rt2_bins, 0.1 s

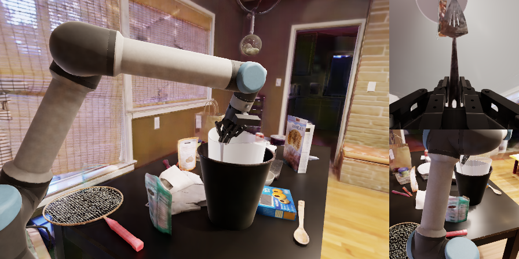R 687 -96 294, 9 43 -90, -91 40 11, 15. Camera 8 -598 523, 70 68 -22, 71 -71 3

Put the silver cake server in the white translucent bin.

0 128 128 124 128 128 128 254
